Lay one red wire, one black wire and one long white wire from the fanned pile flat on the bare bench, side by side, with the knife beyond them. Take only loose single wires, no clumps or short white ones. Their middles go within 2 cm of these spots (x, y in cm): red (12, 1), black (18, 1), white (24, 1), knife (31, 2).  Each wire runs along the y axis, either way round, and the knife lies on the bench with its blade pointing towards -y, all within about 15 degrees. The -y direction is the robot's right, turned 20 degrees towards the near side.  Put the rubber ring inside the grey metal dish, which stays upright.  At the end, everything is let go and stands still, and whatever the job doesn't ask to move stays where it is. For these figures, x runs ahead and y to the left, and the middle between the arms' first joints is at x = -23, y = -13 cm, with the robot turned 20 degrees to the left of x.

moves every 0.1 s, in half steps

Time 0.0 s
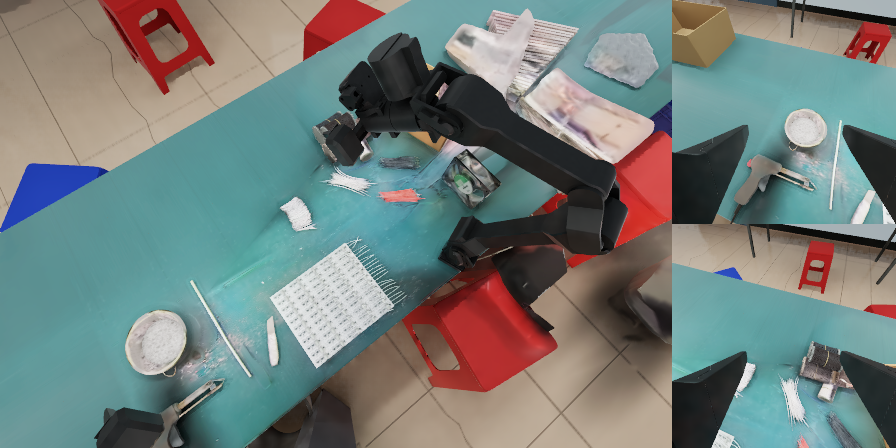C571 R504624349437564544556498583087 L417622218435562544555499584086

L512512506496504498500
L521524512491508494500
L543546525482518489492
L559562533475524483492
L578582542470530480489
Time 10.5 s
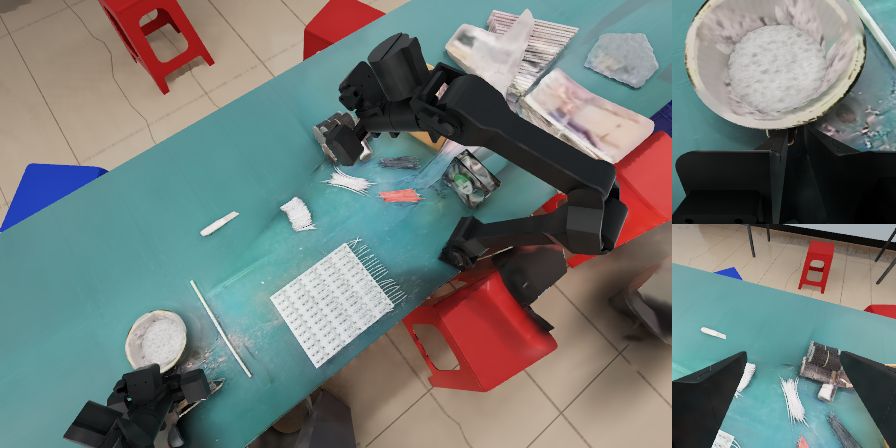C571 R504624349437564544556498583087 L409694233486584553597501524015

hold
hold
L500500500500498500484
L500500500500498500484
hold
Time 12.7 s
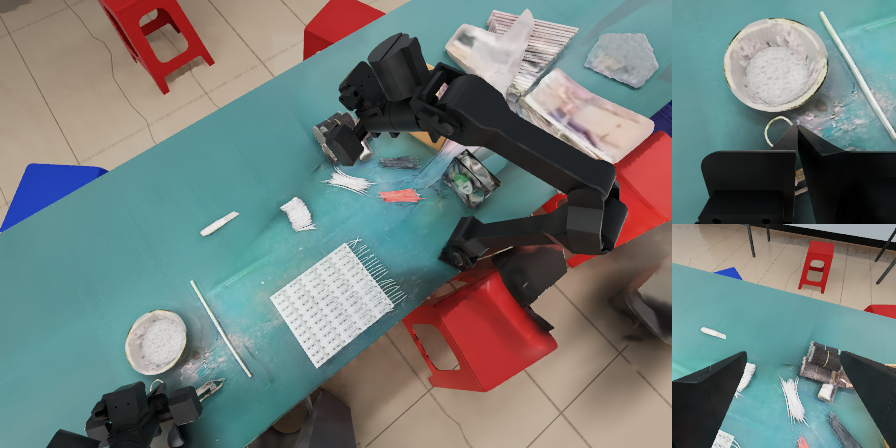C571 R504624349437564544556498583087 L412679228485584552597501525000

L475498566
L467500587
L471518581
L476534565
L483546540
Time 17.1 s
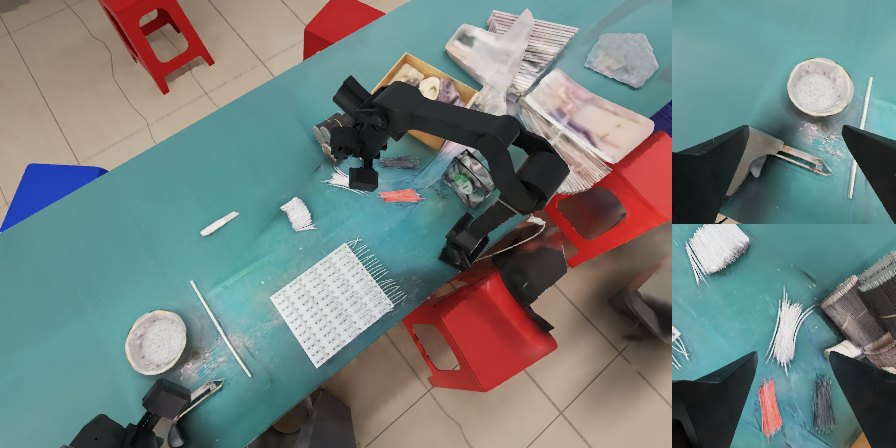C571 R515671350479597508508494599066 L414657219451581533555499583085

R514582502489470458500
R507552502494480472500
R503534500497488482500
R501514502500494493500
R500504500
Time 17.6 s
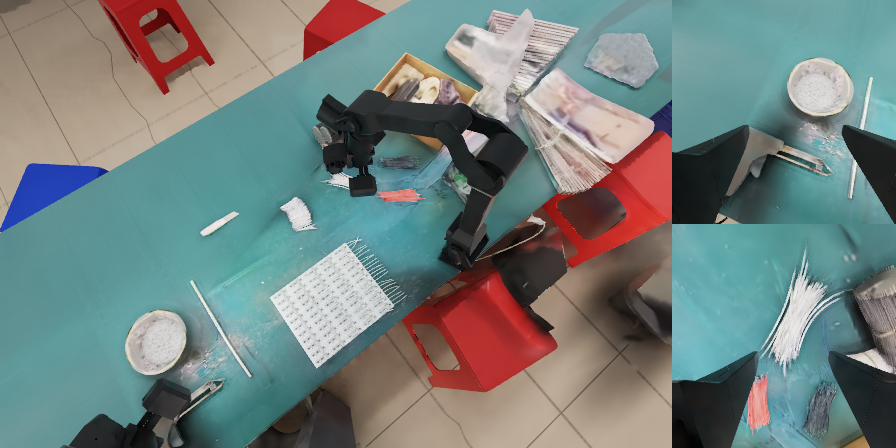C571 R517684350500600500491500600065 L414657219451581533555499583085

hold
hold
hold
R496512501500500500473
R490522500500502500473
R489532498500502500460
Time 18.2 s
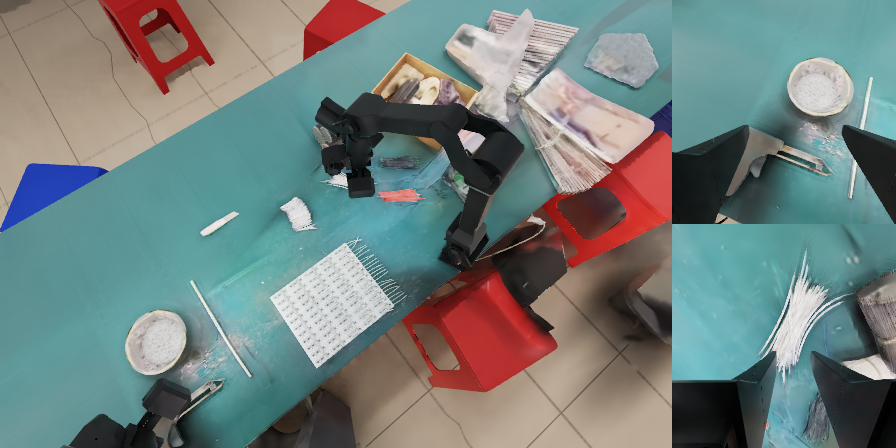C571 R515686350500600501491499600027 L415657219451581533555499583085

R489534498500502500480
R493534498500500500488
R496532501500500500508
R500524500
R500516500
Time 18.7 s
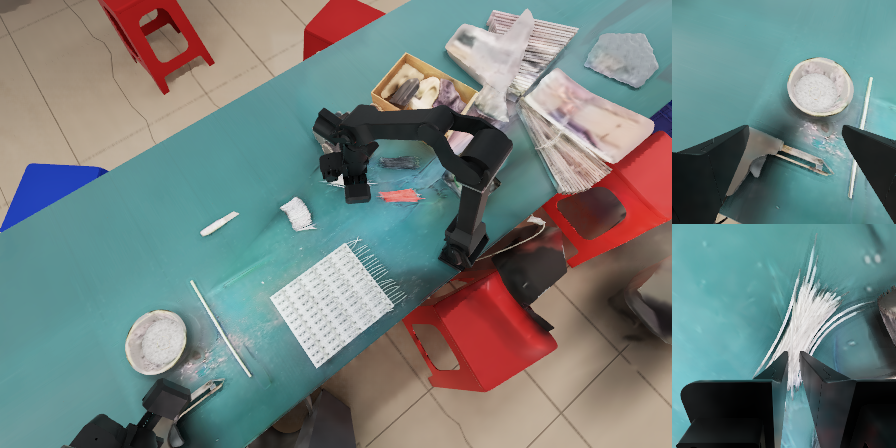C571 R514693349500600501491499600010 L415657219451581533555499583085

R500506500
hold
hold
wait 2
R502502499500500500490
R500502500500500500490
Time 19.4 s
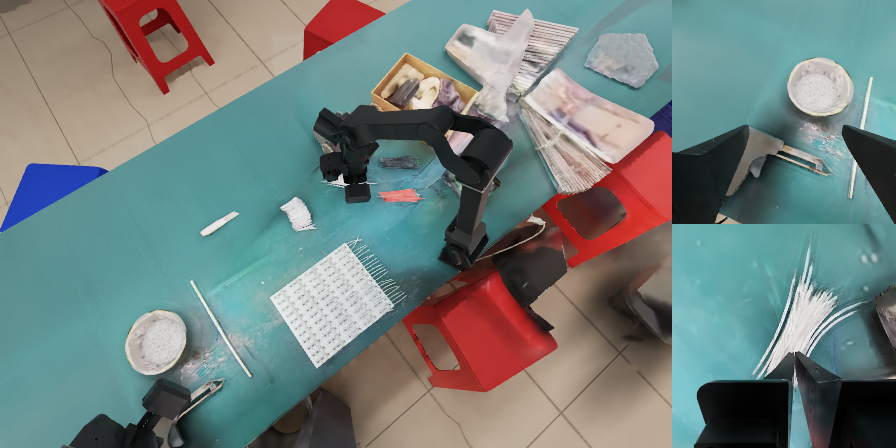C571 R514694350500600502492498600000 L415657219451581533555499583085

hold
hold
hold
R500488497
R500476497
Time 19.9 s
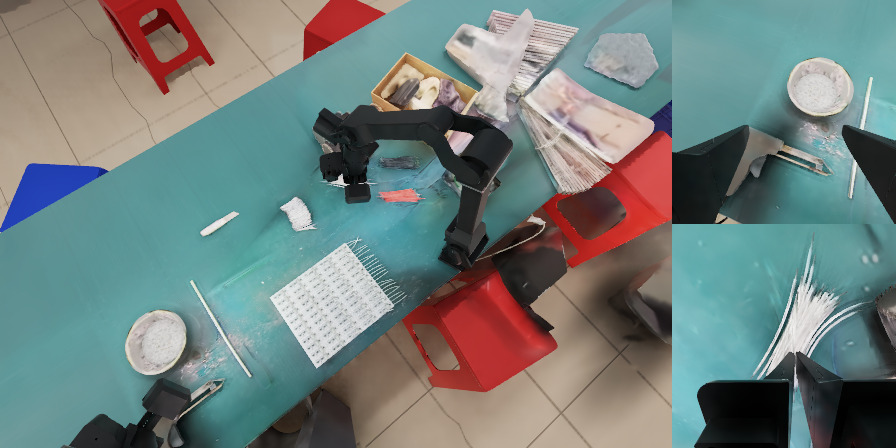C571 R514693350500600501491499600000 L415657219451581533555499583085

R494454495
R488436497
R456446481
R428464464
R434480465
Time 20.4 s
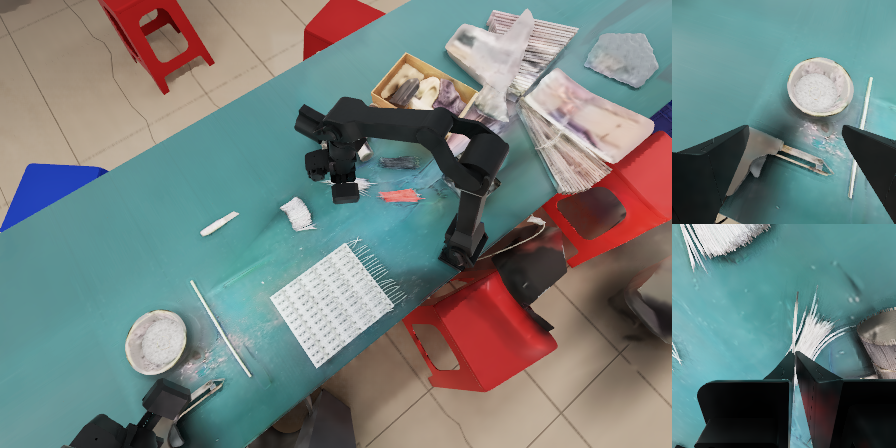C571 R505683344500600501491499600000 L415657219451581533555499583085

R456488478
R480494493
R492496499
hold
hold
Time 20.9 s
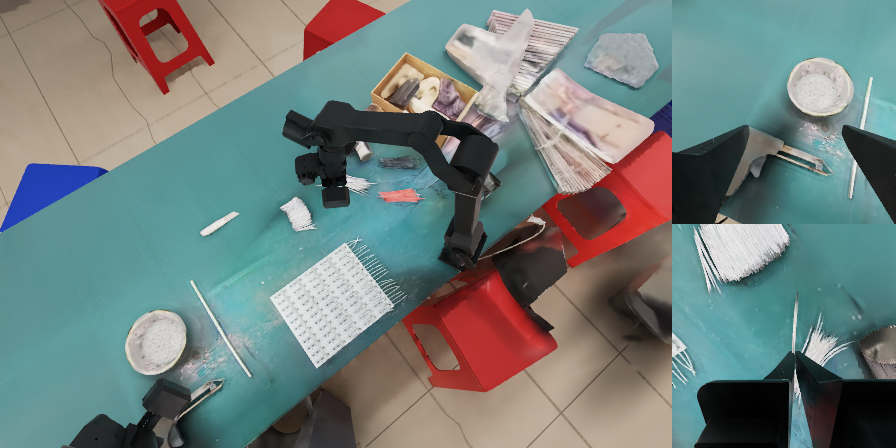C571 R501682342501600501491499600000 L415657219451581533555499583085

hold
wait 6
R487500492501496502500
R472500486505492504500
R446500471509486506500
R429502461515480506500
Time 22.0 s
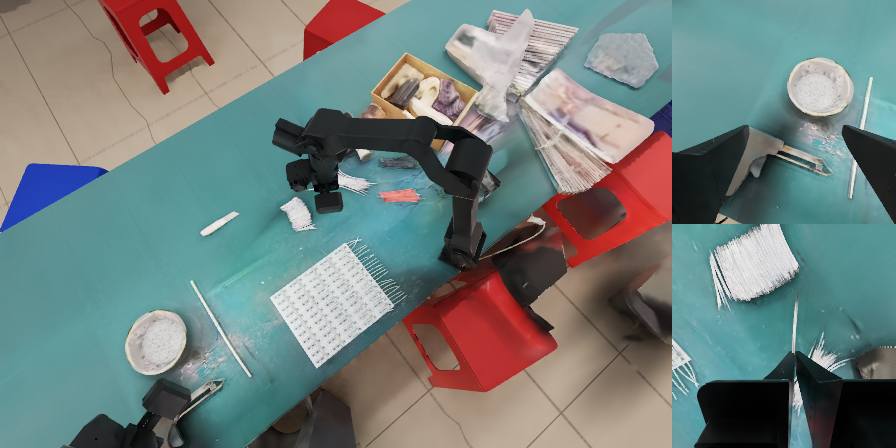C571 R494682338497600505484494599000 L415657219451581533555499583085

R405502449520472510500
R391502441523468510500
R383500437524468512500
R383500437524466512500
R385502439523470510500
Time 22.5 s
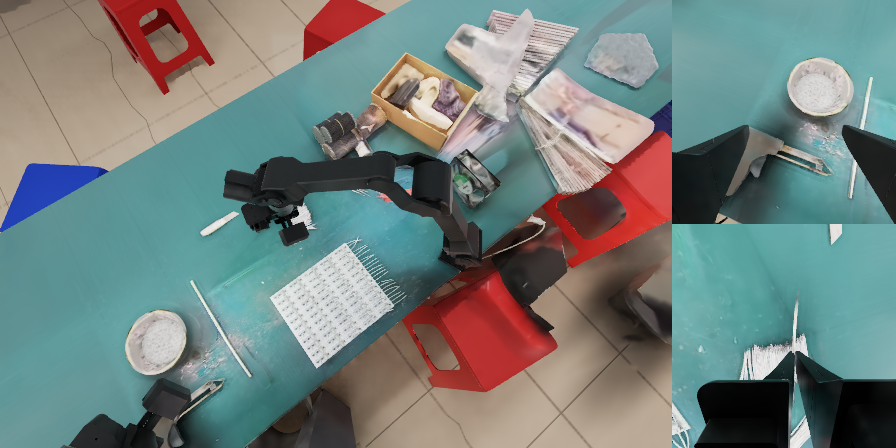C571 R466683323484596522459473587000 L415657219451581533555499583085

R386504438522472509500
R397510445519474508500
R409514451519476508500
R427526459511484504500
R438532467504494502500
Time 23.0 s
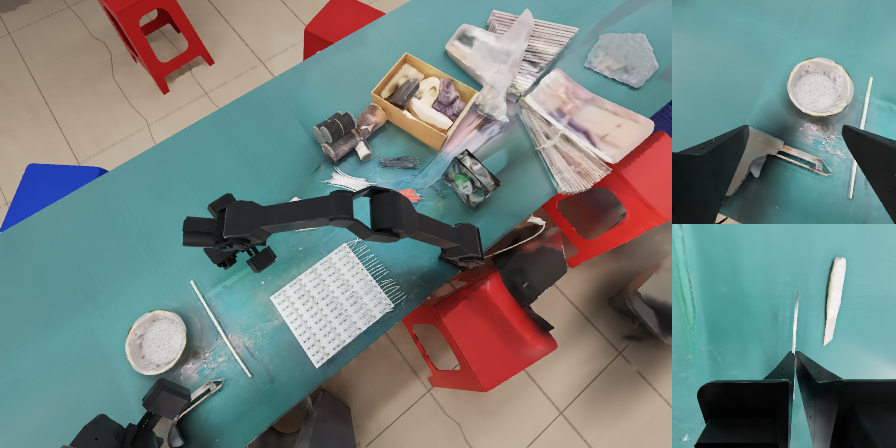C571 R443687311473591531445459573000 L415657219451581533555499583085

R457532475
R468528484
R483522490
R489518496
R497508500500502500514
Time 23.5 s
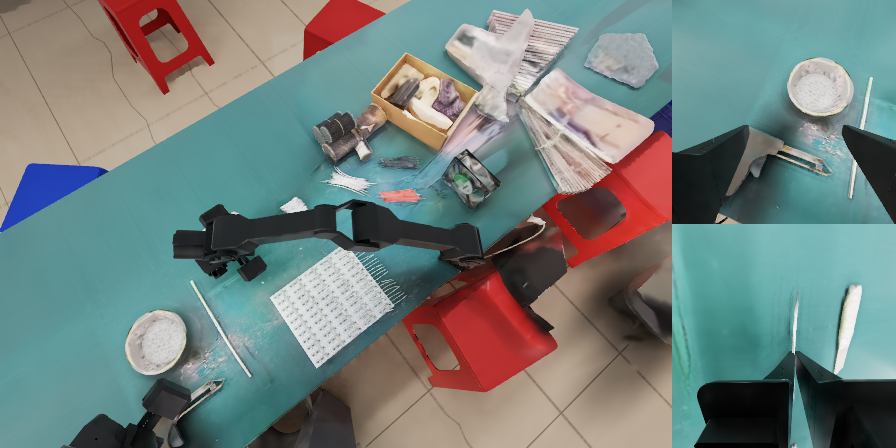C571 R437693308474591531445460573001 L415657219451581533555499583085

R498502501500502500513
R500500500500500500511
R500500500
hold
hold
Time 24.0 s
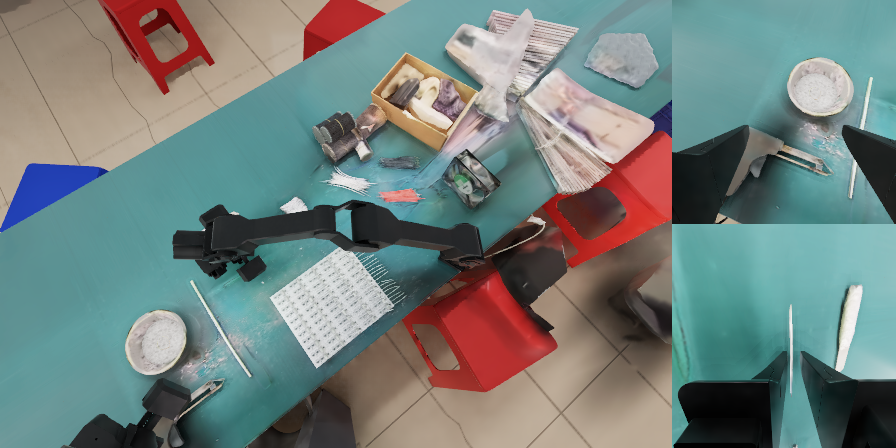C571 R437693308474591531446460574012 L415657219451581533555499583085

hold
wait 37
R505484496
R507470490
R522442493496508498500
R534424499489514496500
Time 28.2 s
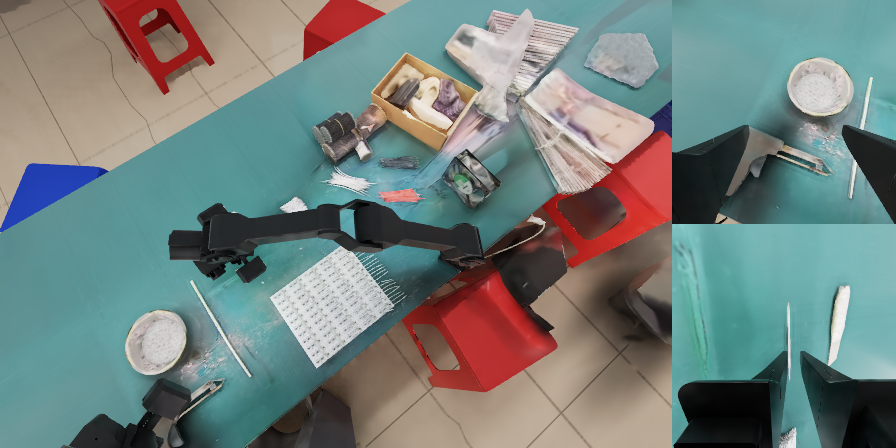C571 R440686306476592530447461576012 L415657219451581533555499583085

R576446518486518495506
R613478535488518494506
R634504543488520494509
R632504544488520494505
R632500544486520495508
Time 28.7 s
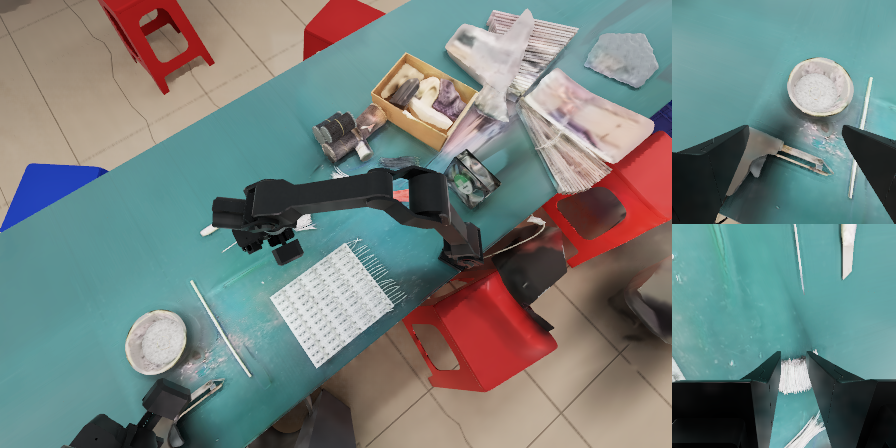C571 R465680314484596524458471586023 L415657219451581533555499583085

R632502544486520495505
R632502544488520494508
R633502541488518494505
R632504544488518494508
R634506543486520495505
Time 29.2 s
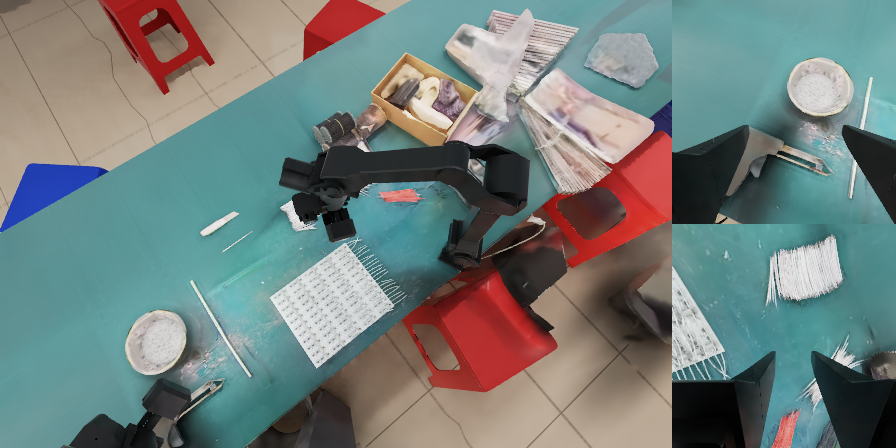C571 R498679325492598516473483595032 L415657219451581533555499583085

R633506541486520495508
R633508541487520492505
R631514539487518492509
R630516541488518494505
R612516534491516494506
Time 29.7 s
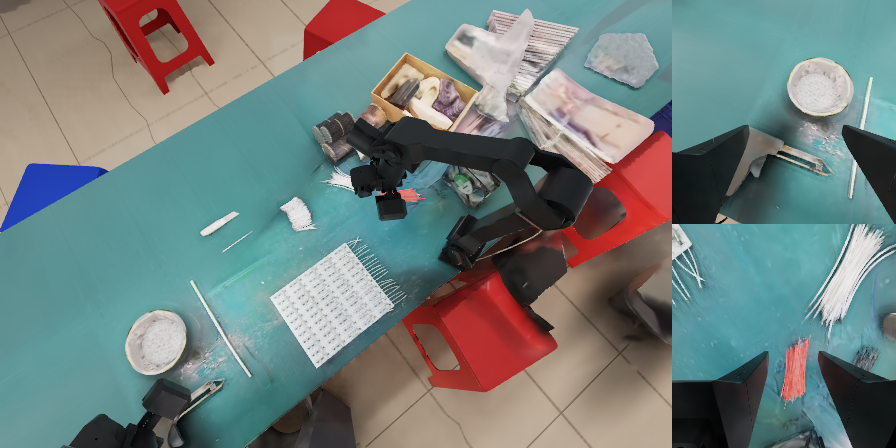C571 R534681336499600504491496599046 L415657219451581533555499583085

R593514528492514496500
R559508516496508498500
R537506510496506498500
R515502504
R504502502
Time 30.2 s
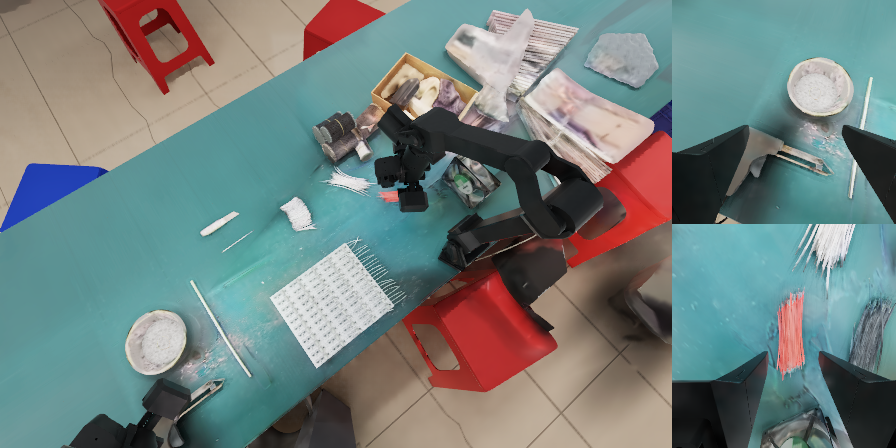C571 R546683339500600500497500600046 L415657219451581533555499583085

hold
hold
hold
hold
R500512500500500500484
R500524500501500502484
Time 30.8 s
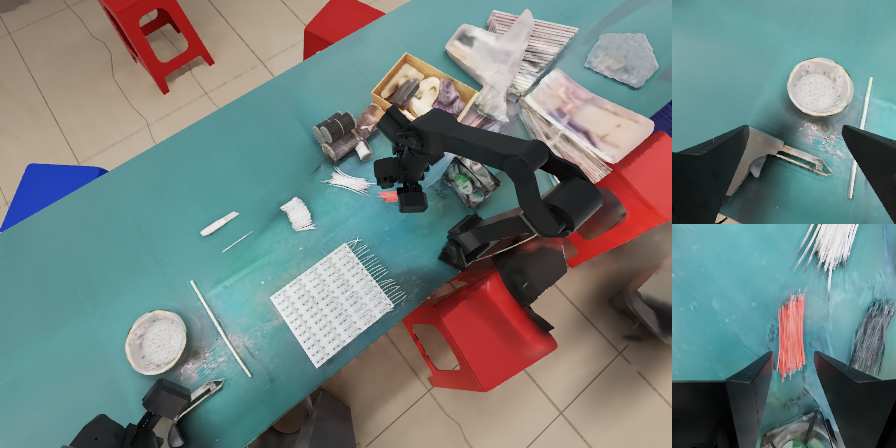C571 R546683339500600500496500600038 L415657219451581533555499583085

R500534500500500500473
R500536500500502500488
R500534500500502500489
R500532500500500500509
R500522500
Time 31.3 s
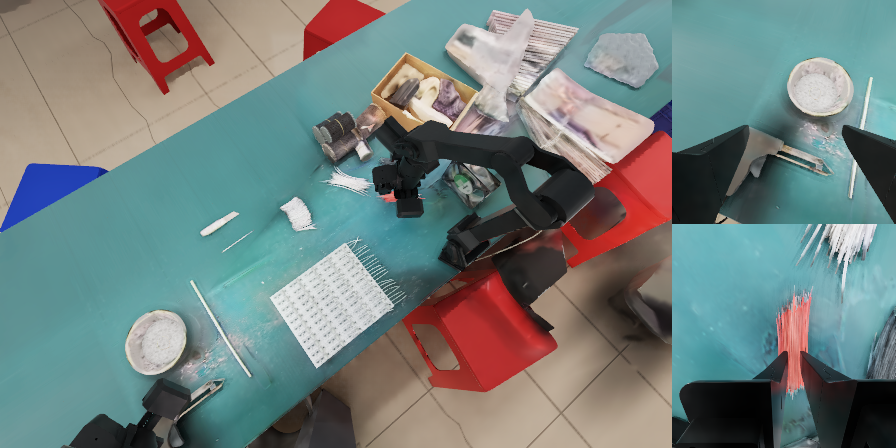C571 R546692339500600501497499600010 L415657219451581533555499583085

R502516499
R500508500
hold
R503504498
R503504498
R502504496
R500502497
R502504499
hold
R502502499
R500502497
R502504496
R502504499
hold
R502502499499500498490
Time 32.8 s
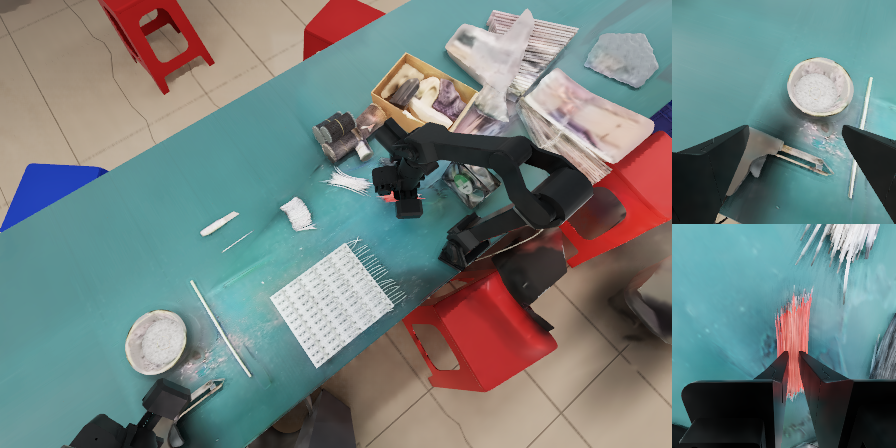C571 R545693340500600502497498600005 L415657219451581533555499583085

R500502497499500498490
R502504496
R502504496
R502504496
R502492496
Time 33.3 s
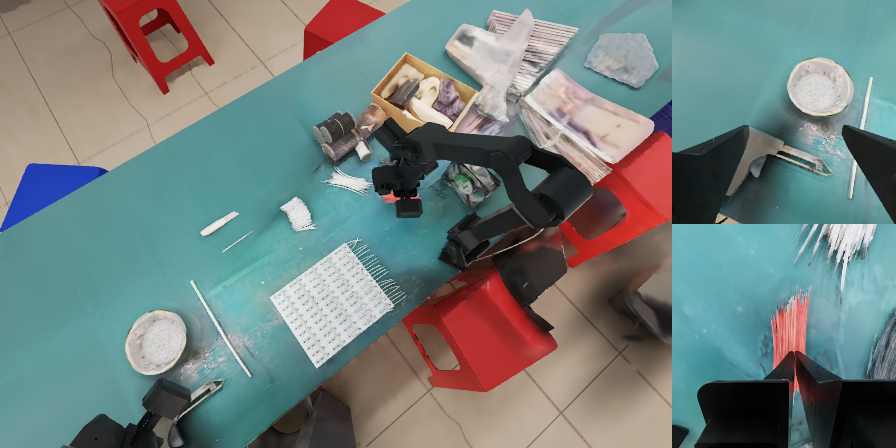C571 R545693340500600502497498600000 L415657219451581533555499583085

R502480496
R497456492
R490438493
R458448474
R431468457
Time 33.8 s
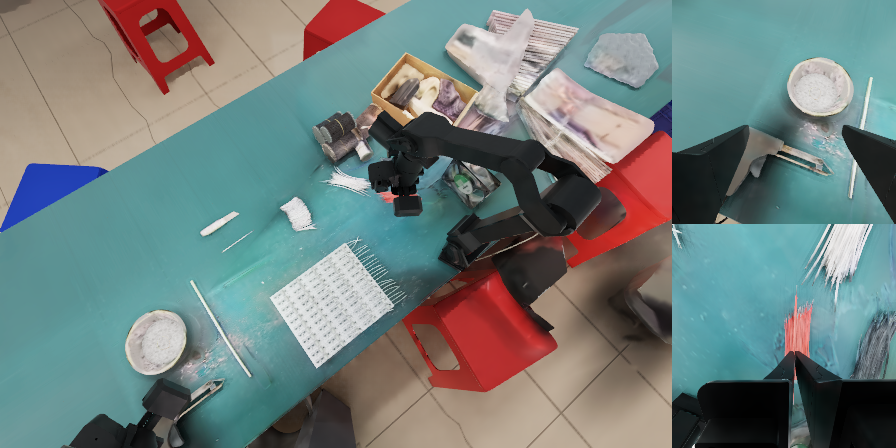C571 R540683336501600500496500600000 L415657219451581533555499583085

R437484462500502503500
R459492475
R484498489
R495498496
hold
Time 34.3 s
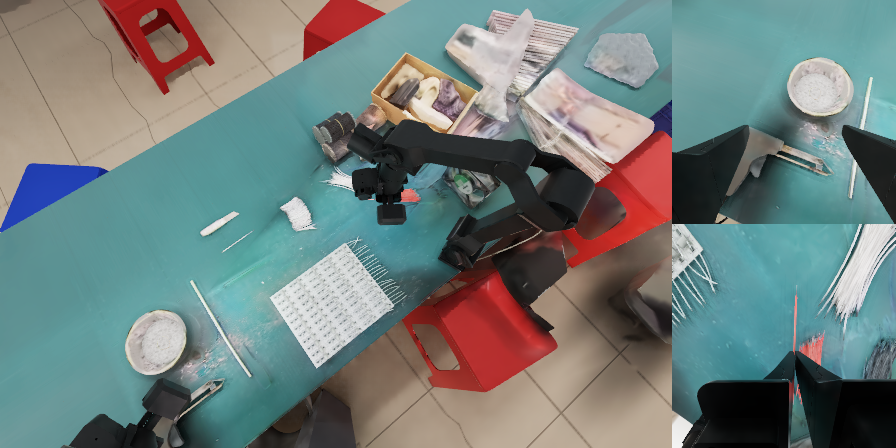C571 R533681331500600500498500600000 L415657219451581533555499583085

hold
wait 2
R484500492500496500500
R470500483501492502500
R444500465504486502500
R424502454504482502500
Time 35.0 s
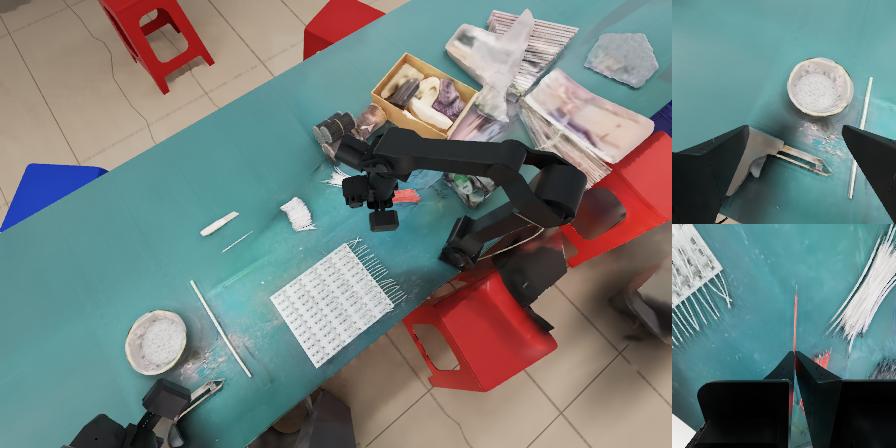C571 R525681326499600501490498599000 L415657219451581533555499583085

R400502440505474504500
R390502432505472504500
R382502428506470505500
R382502428506472505500
R382500428506472505500
